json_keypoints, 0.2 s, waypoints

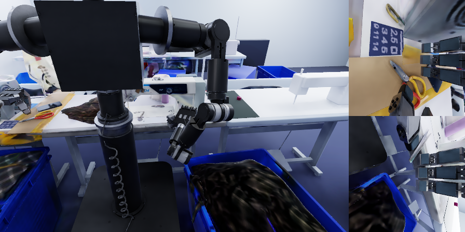R 164 -327 -8, 28 3 -96, -43 90 -10, 20, tips -110 -69 128, -95 -93 119, -71 -112 123, -48 -130 118. L 335 622 61, 7 -6 -100, 80 60 2, 48, tips -112 62 133, -112 117 132, -87 135 131, -65 156 125. Camera -812 -185 621, 87 -10 -49, -11 -99 0
{"right": {"points": [131.0, -330.6, 107.2, 172.8, -345.2, -6.1, 155.4, -309.2, -10.1], "thumb": [-110.1, -69.4, 127.5], "index": [-94.7, -93.0, 119.1], "middle": [-71.2, -112.0, 122.6], "ring": [-48.1, -129.7, 117.7]}, "left": {"points": [327.1, 628.4, 180.1, 362.4, 642.1, 61.2, 307.9, 601.2, 59.9], "thumb": [-111.6, 62.5, 133.1], "index": [-112.4, 117.2, 131.9], "middle": [-87.5, 135.4, 130.8], "ring": [-65.5, 156.5, 125.5]}}

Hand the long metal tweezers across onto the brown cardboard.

{"right": {"points": [132.0, -331.1, 107.1, 173.2, -345.8, -6.4, 155.9, -310.1, -10.3], "thumb": [-110.1, -69.2, 127.6], "index": [-94.7, -93.0, 119.0], "middle": [-71.0, -111.7, 122.4], "ring": [-47.7, -129.2, 117.5]}, "left": {"points": [326.4, 627.4, 177.7, 361.5, 640.9, 58.9, 308.0, 600.7, 57.4], "thumb": [-111.7, 62.6, 133.0], "index": [-112.1, 116.9, 131.7], "middle": [-87.6, 135.5, 130.8], "ring": [-65.3, 156.2, 125.4]}}
